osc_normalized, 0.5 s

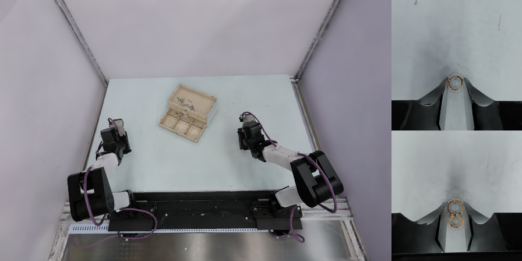R 312 -199 41, 70 12 -70, 17 -98 1, 21. L 300 373 43, 71 12 -69, 16 -99 0, 20. Camera -177 4 972, 51 2 -86, -1 -100 -3

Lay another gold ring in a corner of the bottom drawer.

[0.087, 0.755, 0.106, -0.087, 0.134, -0.176, 1.00, 0.225, -0.420, 0.044, 0.009, 0.090, -0.491, 1.00]
